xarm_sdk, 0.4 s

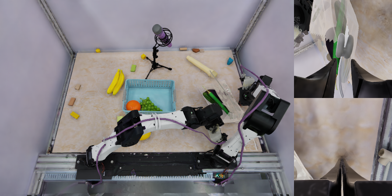R 321 -502 19, 43 -1 -91, 1 -100 2, 0. L 216 -297 132, 29 -70 -65, -23 61 -76, 25. Camera -159 13 964, 48 3 -87, 0 -100 -3
right.set_servo_cartesian([321.3, -501.8, 19.4, 178.9, -25.2, 1.2])
right.set_gripper_position(0)
left.set_servo_cartesian([215.6, -297.2, 131.6, -130.8, 1.0, -158.1])
left.set_gripper_position(242)

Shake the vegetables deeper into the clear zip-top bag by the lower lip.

right.set_servo_cartesian([316.7, -495.3, 17.4, 180.6, -24.1, -0.1])
left.set_servo_cartesian([211.0, -292.9, 118.1, -134.5, 0.4, -158.3])
left.set_gripper_position(230)
